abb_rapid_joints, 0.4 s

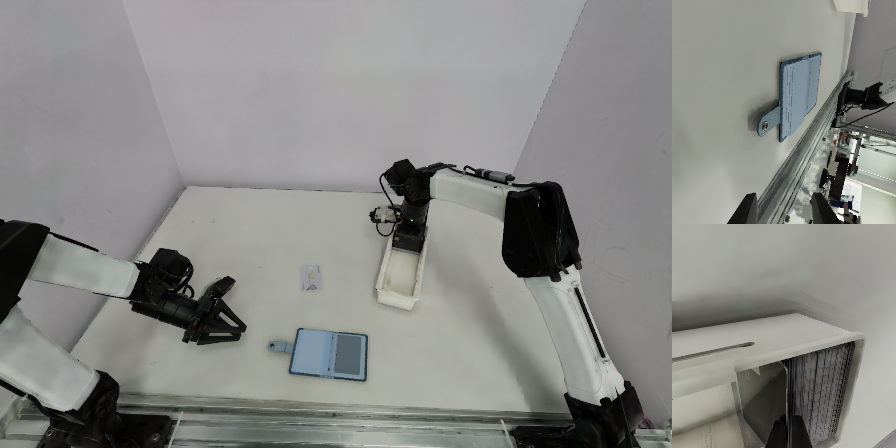R joints 30 138 120 -55 18 -47, 494 -181 70, 40 -13 -91, 87 -25 42, 2. L joints -10 87 27 -18 62 -15, 180 217 65, -7 -88 -47, -3 -47 88, 32. Camera -183 19 664, 76 0 -65, 2 -100 2
T_ROB_R: MoveAbsJ [29.6,137.8,119.9,-54.9,18.2,-47.0], vmax, fine, tool0;
T_ROB_R: g_MoveTo 2.4;
T_ROB_L: MoveAbsJ [-10.0,86.6,26.6,-17.6,61.7,-14.9], vmax, fine, tool0;
T_ROB_L: g_MoveTo 31.5;

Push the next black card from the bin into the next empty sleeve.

T_ROB_R: MoveAbsJ [28.4,144.5,137.7,-72.0,12.0,-46.4], vmax, fine, tool0;
T_ROB_R: g_MoveTo 0.0;
